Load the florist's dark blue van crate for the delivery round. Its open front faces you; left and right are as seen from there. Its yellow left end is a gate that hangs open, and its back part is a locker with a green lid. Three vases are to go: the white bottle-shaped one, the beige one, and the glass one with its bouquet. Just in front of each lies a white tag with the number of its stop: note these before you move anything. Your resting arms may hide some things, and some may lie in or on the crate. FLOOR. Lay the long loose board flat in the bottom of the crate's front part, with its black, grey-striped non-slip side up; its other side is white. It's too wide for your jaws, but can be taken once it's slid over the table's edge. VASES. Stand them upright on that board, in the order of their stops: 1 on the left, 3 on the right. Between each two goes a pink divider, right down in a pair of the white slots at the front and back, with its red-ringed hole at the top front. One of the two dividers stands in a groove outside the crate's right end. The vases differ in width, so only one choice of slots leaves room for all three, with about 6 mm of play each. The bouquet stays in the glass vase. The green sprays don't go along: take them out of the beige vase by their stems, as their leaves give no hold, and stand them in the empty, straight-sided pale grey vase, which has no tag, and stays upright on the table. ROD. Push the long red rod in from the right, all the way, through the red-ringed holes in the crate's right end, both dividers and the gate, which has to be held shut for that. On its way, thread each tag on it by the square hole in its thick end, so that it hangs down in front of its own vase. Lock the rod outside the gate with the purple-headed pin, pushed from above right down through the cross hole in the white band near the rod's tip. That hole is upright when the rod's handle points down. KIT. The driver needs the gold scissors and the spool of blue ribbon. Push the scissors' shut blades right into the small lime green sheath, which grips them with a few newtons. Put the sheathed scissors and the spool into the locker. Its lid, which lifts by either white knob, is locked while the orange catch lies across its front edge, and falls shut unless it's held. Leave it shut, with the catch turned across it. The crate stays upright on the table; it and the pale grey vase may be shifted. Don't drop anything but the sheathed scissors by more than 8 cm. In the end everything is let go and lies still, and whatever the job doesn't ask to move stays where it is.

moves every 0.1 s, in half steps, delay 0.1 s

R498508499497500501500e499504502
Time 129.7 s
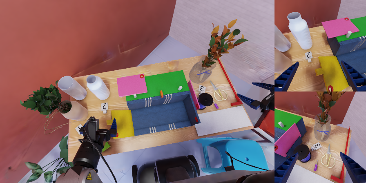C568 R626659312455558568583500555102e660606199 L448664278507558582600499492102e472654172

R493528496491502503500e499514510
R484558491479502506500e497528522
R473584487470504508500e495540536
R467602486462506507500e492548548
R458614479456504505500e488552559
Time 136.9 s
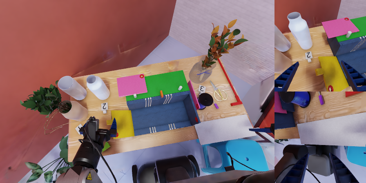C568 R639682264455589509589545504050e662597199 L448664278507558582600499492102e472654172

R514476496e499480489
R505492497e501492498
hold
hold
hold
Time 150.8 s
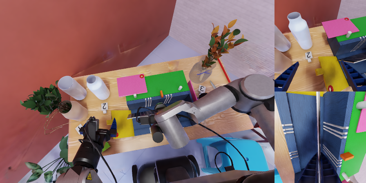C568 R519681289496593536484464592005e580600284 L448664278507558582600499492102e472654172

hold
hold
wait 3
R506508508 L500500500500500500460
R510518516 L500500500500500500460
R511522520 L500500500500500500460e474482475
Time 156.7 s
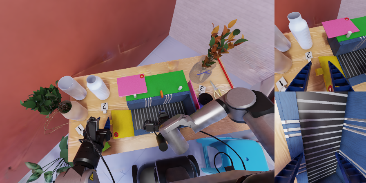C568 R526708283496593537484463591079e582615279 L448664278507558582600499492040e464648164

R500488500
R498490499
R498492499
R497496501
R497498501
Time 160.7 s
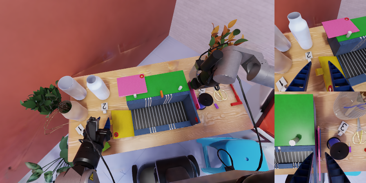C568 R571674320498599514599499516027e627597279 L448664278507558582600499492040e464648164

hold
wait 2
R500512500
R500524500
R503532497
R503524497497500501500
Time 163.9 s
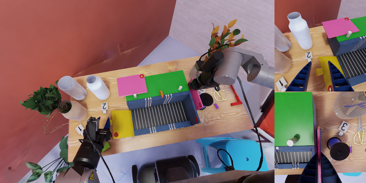C568 R571676320497599513599500516005e627596278 L448664278507558582600499492040e464648164

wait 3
R499452523507502498496e494480505
R499348565522502496496e490438512
R495264584536504499496e487406509
R496292561534504500496e491418503
R495400524516502501496e496462499
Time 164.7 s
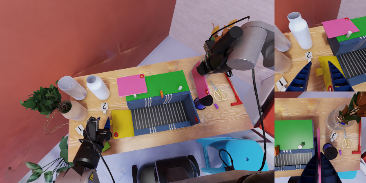C568 R572644331501596529599495514005e626586280 L448664278507558582600499492040e464648164

R497480501
hold
hold
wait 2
R483506495497500501496e490502505
R433516479492498506496e461504517
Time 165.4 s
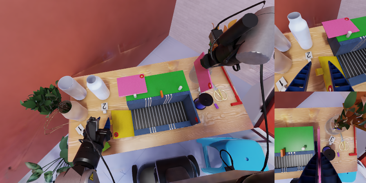C568 R571637332500594533599495513005e623582280 L448664278507558582600499492040e464648164

R373528456486496510496e422506528
R328534432484496510496e389504533
R309538405484494505496e362500526
R314538386485492502496e352496513
R337538376487494496496e354492497
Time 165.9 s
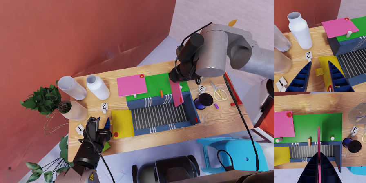C568 R534645315493598520599504514005e601583286 L448664278507558582600499492040e464648164

R371536383492496493496e369490484
R408530406496496492496e398492479
R449520442498498493496e436494482
R481508480e473496492
R496500499
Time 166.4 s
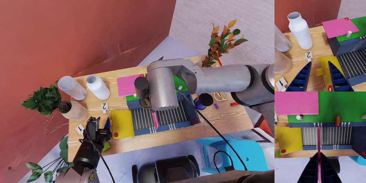C568 R509652291498599513599500516005e575582283 L448664278507558582600499492040e464648164

hold
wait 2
R499512502
R500524500
R503532499500498500496
R501524498
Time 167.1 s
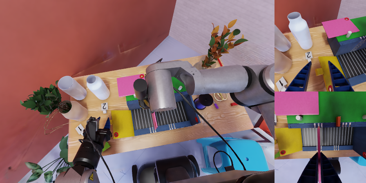C568 R509655292498599514599500516005e574582283 L448664278507558582600499492040e464648164

R501524498
R501528498
R501532498e502506501
R501522498e502502501
R502520501
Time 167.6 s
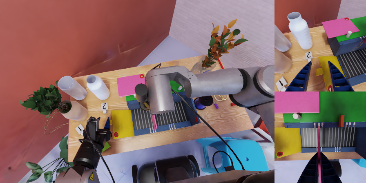C568 R509661292498599513599500517005e574585283 L448664278507558582600499492040e464648164

R500526500
R501532496
R501522498
R501524498
R500528500
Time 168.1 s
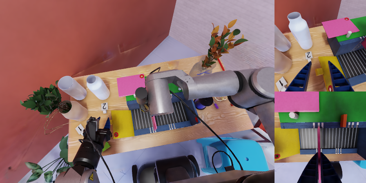C568 R509667292498599514599500517005e574588283 L448664278507558582600499492040e464648164

R503532499
R501522498
R501524498
R500528500
R503532499
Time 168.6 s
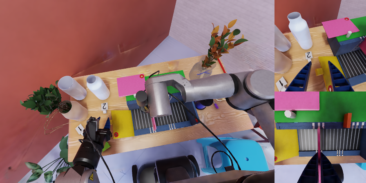C568 R509672292498599514599500517005e574590283 L448664278507558582600499492040e464648164

R501522498
R500524500
R500528500
R503532499
R503522499
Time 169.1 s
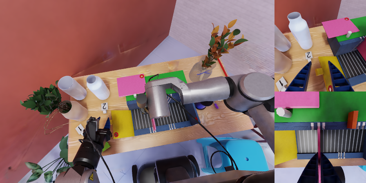C568 R509679292498599514599500517005e573594282 L448664278507558582600499492040e464648164

R503524499
R500528500
R501532498
R501522498
R501512503
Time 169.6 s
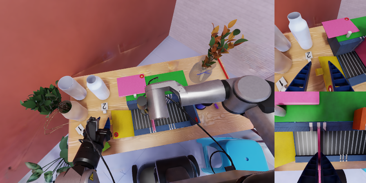C568 R509685292498599514599500517005e573597282 L448664278507558582600499492040e464648164

R499508510
R500510506
R502514501
R502516501
R502518501
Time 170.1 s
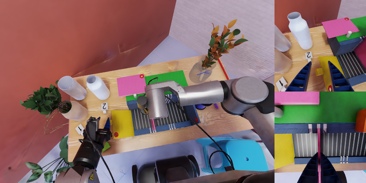C568 R509688293498599514599500517005e573599282 L448664278507558582600499492040e464648164

R502512501502500501526
R502506501502500501526
R501502498500500500518
hold
hold
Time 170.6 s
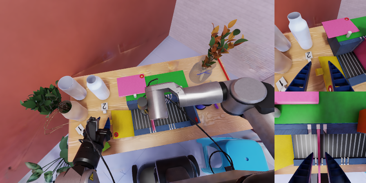C568 R509689293497599515599500516029e573599281 L448664278507558582600499492040e464648164

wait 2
R500488500
R500476500
R497468501
R497468501
R497466503
